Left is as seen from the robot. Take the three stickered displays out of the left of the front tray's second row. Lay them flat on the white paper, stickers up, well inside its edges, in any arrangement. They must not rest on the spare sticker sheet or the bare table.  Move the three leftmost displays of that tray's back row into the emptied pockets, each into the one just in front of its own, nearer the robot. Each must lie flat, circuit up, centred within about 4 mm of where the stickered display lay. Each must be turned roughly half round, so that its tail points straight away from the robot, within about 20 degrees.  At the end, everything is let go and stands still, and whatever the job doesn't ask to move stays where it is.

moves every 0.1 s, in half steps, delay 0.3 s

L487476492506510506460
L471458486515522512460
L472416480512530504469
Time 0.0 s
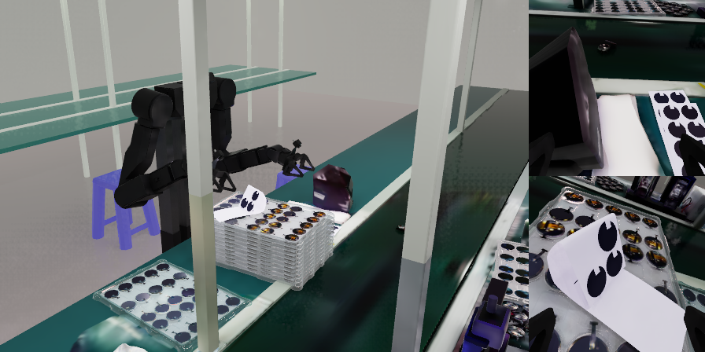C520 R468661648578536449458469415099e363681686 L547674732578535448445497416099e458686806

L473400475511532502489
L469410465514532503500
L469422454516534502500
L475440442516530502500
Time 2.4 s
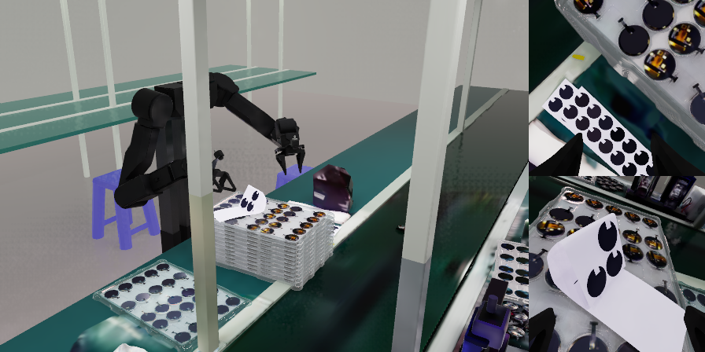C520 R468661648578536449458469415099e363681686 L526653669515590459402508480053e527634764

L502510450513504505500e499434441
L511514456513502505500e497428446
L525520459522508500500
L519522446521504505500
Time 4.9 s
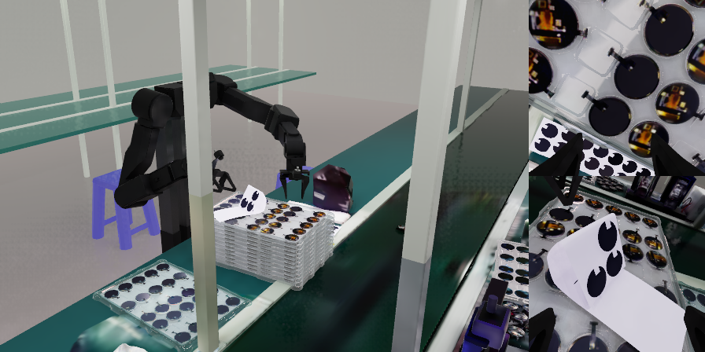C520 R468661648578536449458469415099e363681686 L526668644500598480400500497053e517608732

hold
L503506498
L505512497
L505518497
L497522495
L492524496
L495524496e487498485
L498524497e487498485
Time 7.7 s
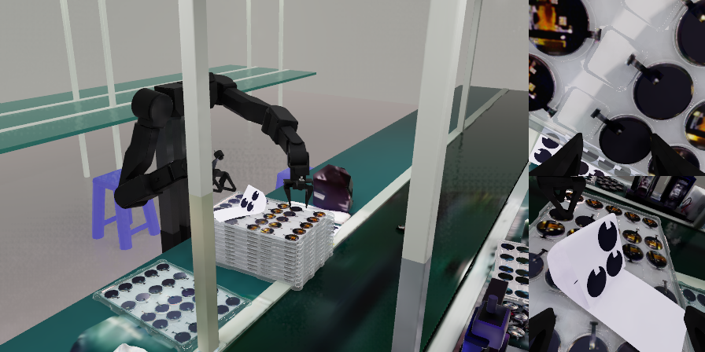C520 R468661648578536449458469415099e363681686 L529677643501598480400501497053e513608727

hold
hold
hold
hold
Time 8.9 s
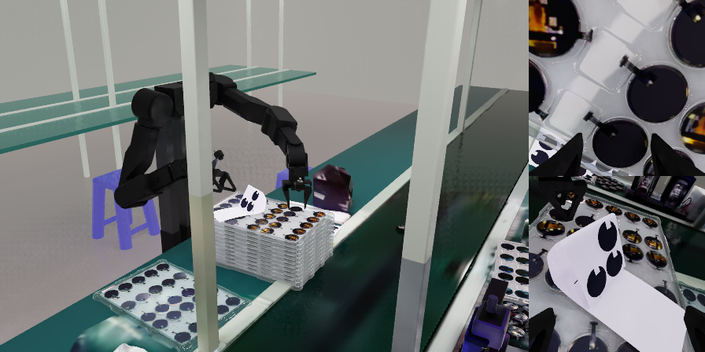C520 R468661648578536449458469415099e363681686 L528677643501598480400501497053e513609727

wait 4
L498504501
L498508501
L498506501501500502484
L501504502503498501484
L504502502500498500492
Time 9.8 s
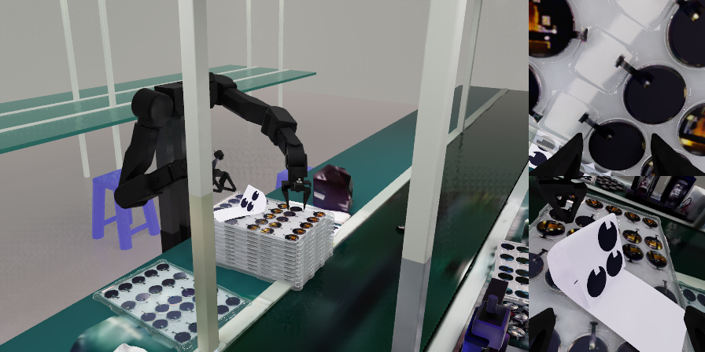C520 R468661648578536449458469415099e363681686 L528678643501598480400500497050e513609727

L502502499500498500494
L501502502500498500494
L503502501500498500494
L501504502500500500504
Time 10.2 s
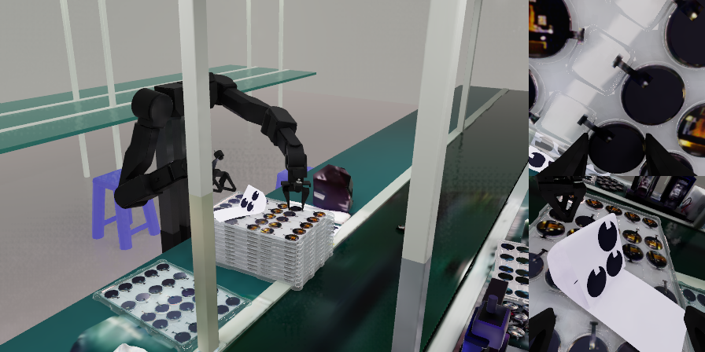C520 R468661648578536449458469415099e363681686 L527678643501598480400500497044e513609727

L504502502
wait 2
L500494500
L501486497
L501478494
L504470492
L509454489
L512446485
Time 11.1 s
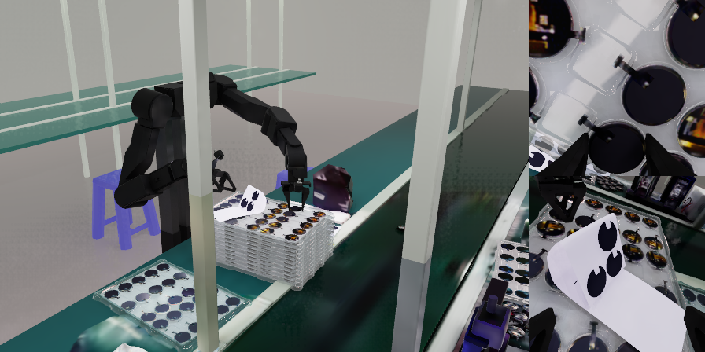C520 R468661648578536449458469415099e363681686 L527678643501598481400500497044e513609727

L522426512498494497500
L535412541498486497500
L533430560497486495500
L529456565499480496500
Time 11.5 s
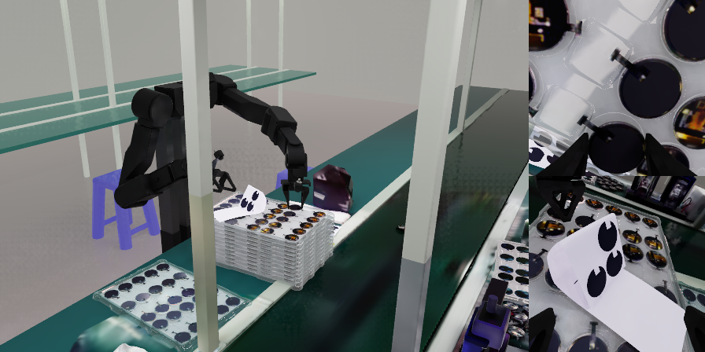C520 R468661648578536449458469415099e363681686 L528675645500599484400499493044e516608730

L506468556501484497500
L501476555499484496500e535476556
L504480560499482496500e531472554
L518484565505484489500
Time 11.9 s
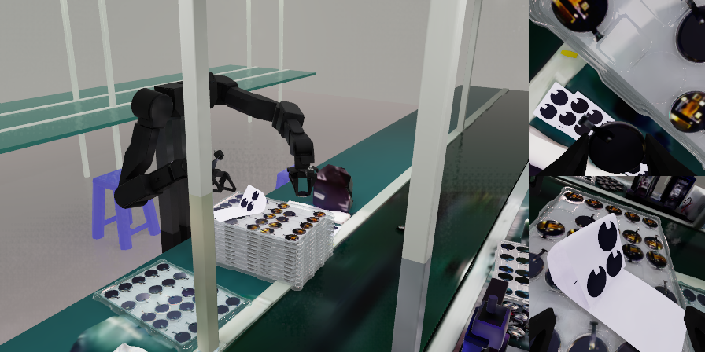C520 R468661648578536449458469415099e363681686 L534669660504599487404500474044e526606744

L523478559502480492500
L519482557502480492500
L520488554502482492500e519472538
L521500556502480492500e516474535
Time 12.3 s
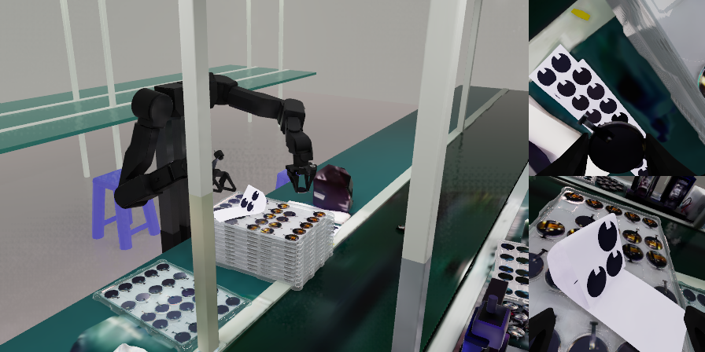C520 R468661648578536449458469415099e363681686 L536670674507599492410503457044e531606753

L528498559503478491500
L529494550500480490500
L532504551500480490500
L529516553502478492500
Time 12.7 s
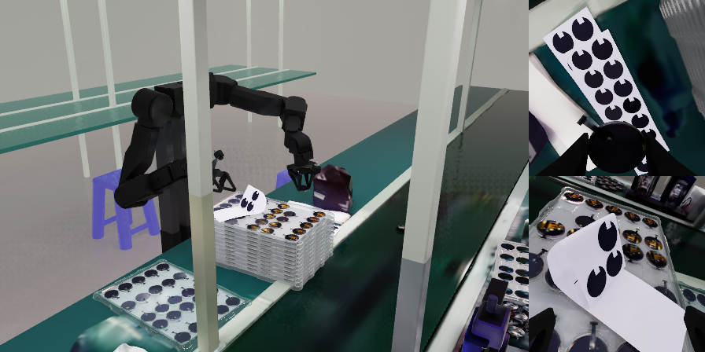C520 R468661648578536449458469415099e363681686 L539674685511599497417507444044e534605760

L527524554503478493500e508498526
L525536555503480493500e507506524
L529536553504478492500
L532534551503476493500
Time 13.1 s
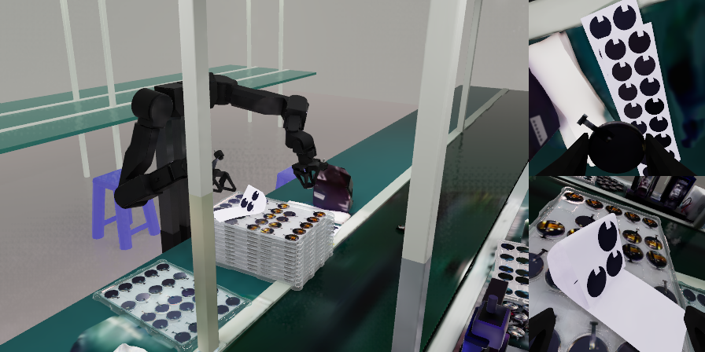C520 R468661648578536449458469415099e363681686 L546677694517598499429512430044e536606765

L532542551503478493500
L536542550502476492500
L539544551500474493500
L532526534499482496500
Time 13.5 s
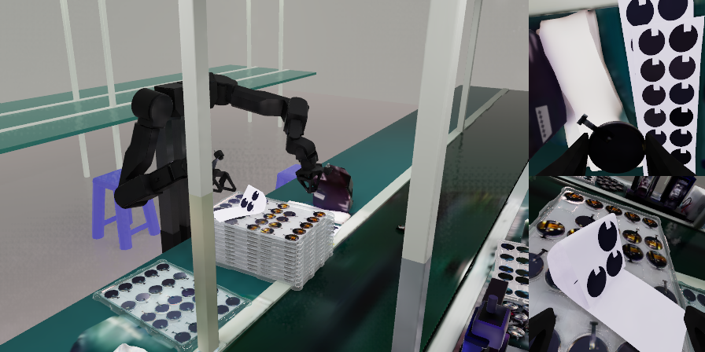C520 R468661648578536449458469415099e363681686 L549685704521598504441516421044e536610769

L531526528499486496500
L531526520497486492500
L527534525498484494500
L522532526499486496500
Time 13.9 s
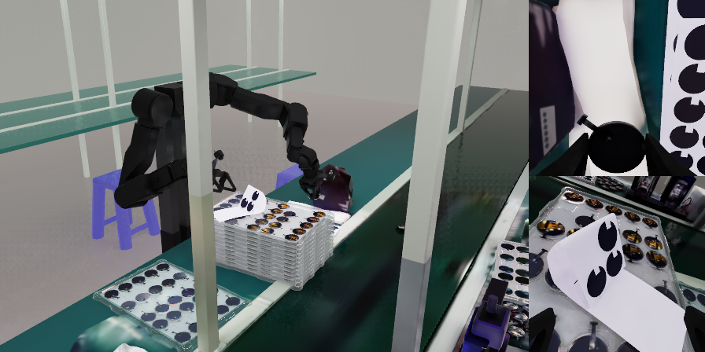C520 R468661648578536449458469415099e363681686 L554694711523597508451519415044e535617773

L524516518499490496500
L523508509499494496500
L519508504
L514510500
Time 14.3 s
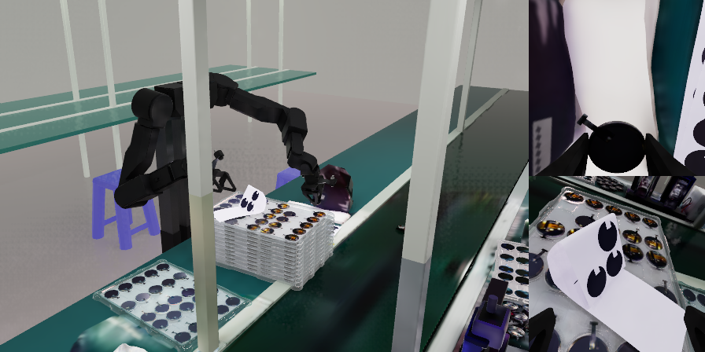C520 R468661648578536449458469415099e363681686 L555702715524596510458520412044e534622774

L511508498
L511506495
L509504492
L506506491
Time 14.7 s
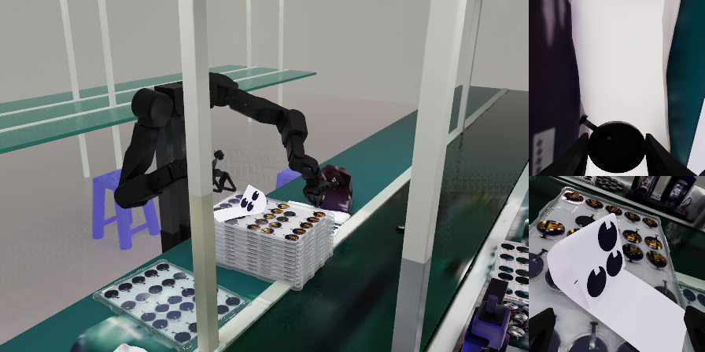C520 R468661648578536449458469415099e363681686 L557705718525596512460521411044e534624774

L505502489
L507496488
L508490487
L509488489
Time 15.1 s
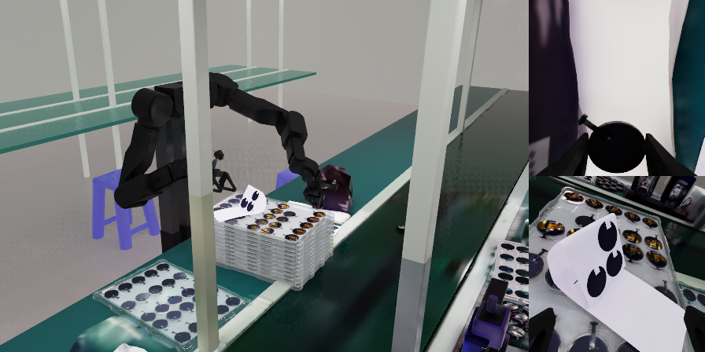C520 R468661648578536449458469415099e363681686 L557708718525596512460521411044e533626774

L509488489
L508488490
L506490491
L506492494
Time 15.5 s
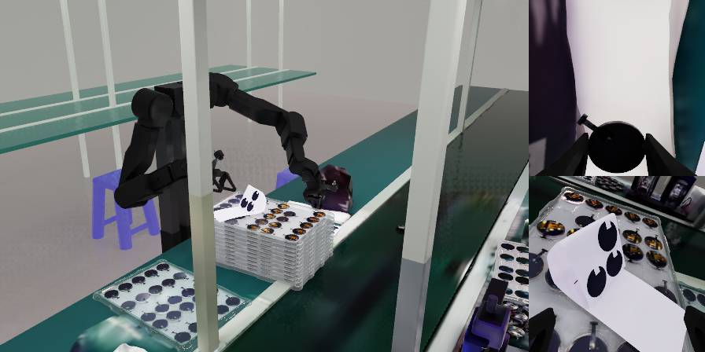C520 R468661648578536449458469415099e363681686 L557708718525596511460521411044e533626774

L506492494
L505496497
hold
hold
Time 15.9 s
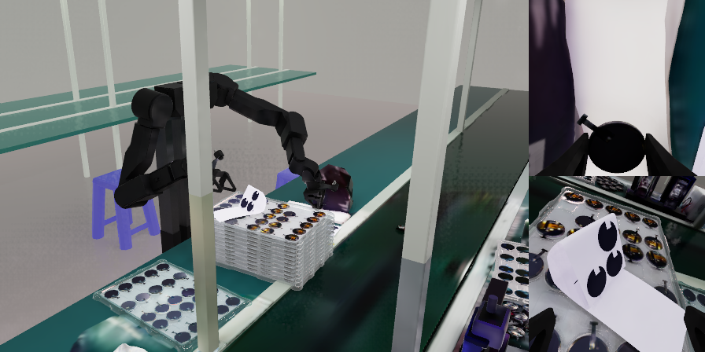C520 R468661648578536449458469415099e363681686 L558708717526596511461521410044e533626774

hold
L501504502
L502510503
L504510502
L501514502
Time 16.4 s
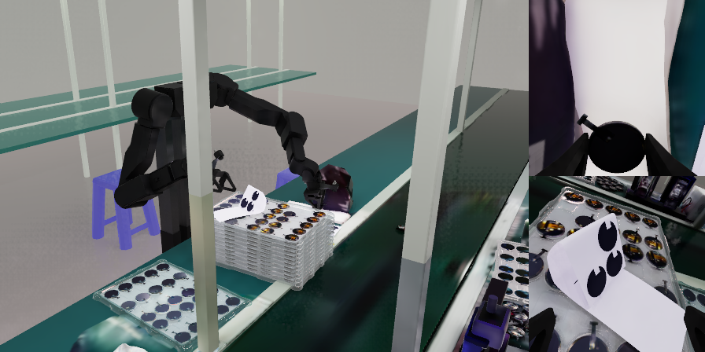C520 R468661648578536449458469415099e363681686 L558708717526596511460521410044e533626774

L497518502
L493520504
L492522506
L492524506
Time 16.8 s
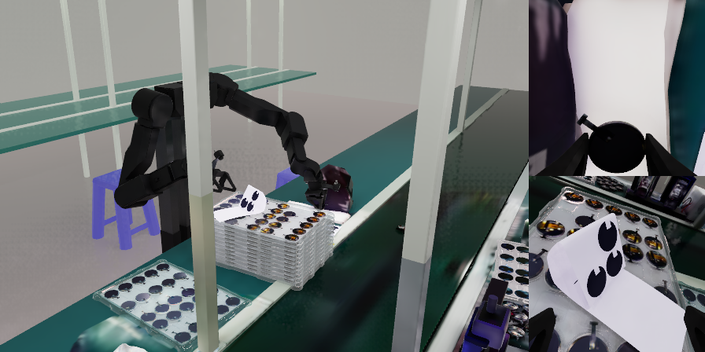C520 R468661648578536449458469415099e363681686 L560708716527596510461520410044e533627773

L492522506
L492522506
L493520507
L492520506
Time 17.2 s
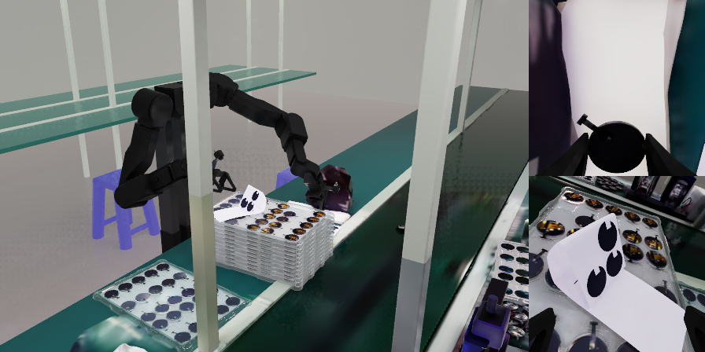C520 R468661648578536449458469415099e363681686 L560711716527596510461520410044e532628773

L492520506
L492520506
L492518506
L492518506
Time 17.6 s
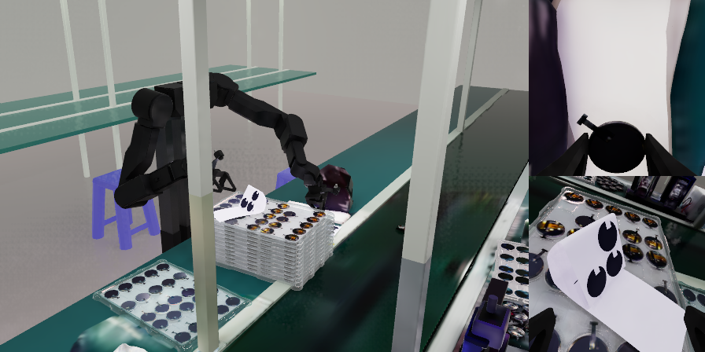C520 R468661648578536449458469415099e363681686 L560712716527596510461520410044e532629772

L492518506
L492520506
L492520506
L492520506
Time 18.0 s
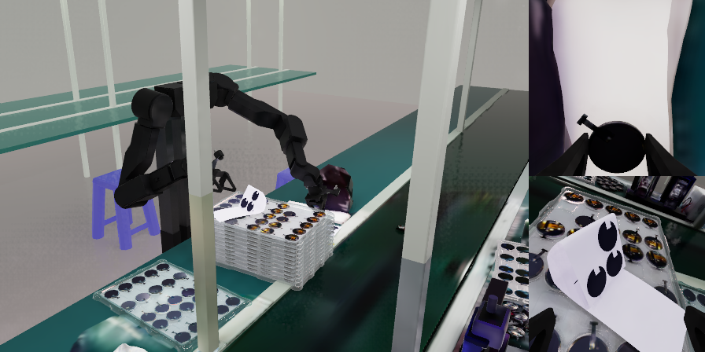C520 R468661648578536449458469415099e363681686 L560714716527596510461520410044e531630772

L500500500500500500500
L500500500
hold
hold
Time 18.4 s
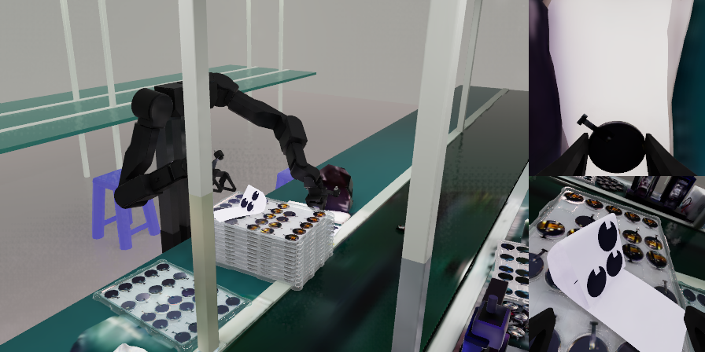C520 R468661648578536449458469415099e363681686 L560714716527596510461520410044e531630772

L500500500500500500514
L500500500500500500513
L497502499500500500509
L496502498
L495502496
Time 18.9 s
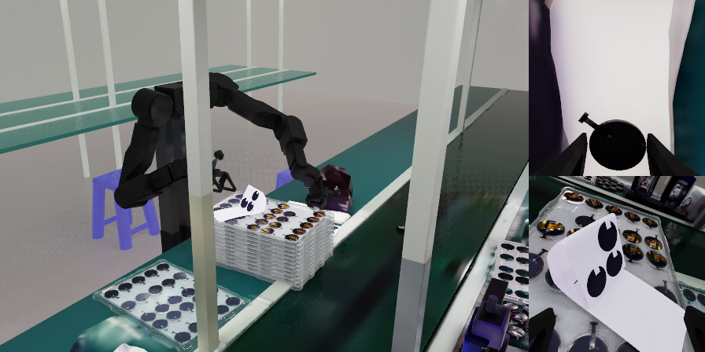C520 R468661648578536449458469415099e363681686 L561714716527596510462521410053e531630772

L495502496
L495502496
L495500496
L495496496
L496490498
L494486499
L496482501
L495470496
L504460499
